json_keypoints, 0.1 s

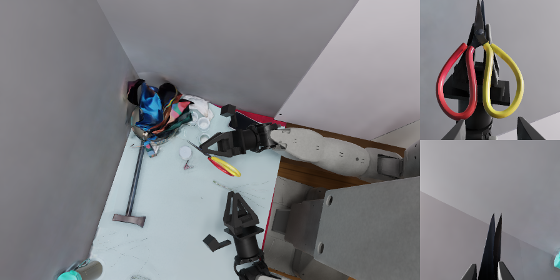R 485 -87 347, 76 53 38, 46 -4 -89, 15. L 376 7 319, 52 -83 21, -35 2 94, 37. Camera 428 52 966, 8 -25 -96, -95 -30 0
{"right": {"points": [393.9, -149.8, 301.9, 477.3, -86.1, 362.6, 493.6, -87.4, 331.5]}, "left": {"points": [314.1, 106.4, 294.2, 366.3, 7.4, 346.3, 386.3, 6.4, 292.4]}}

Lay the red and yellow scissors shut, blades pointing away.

{"right": {"points": [393.8, -149.7, 301.9, 480.8, -86.3, 355.8, 490.1, -87.1, 338.1]}, "left": {"points": [320.6, 104.9, 294.8, 372.6, 5.1, 345.2, 392.7, 4.9, 292.1]}}
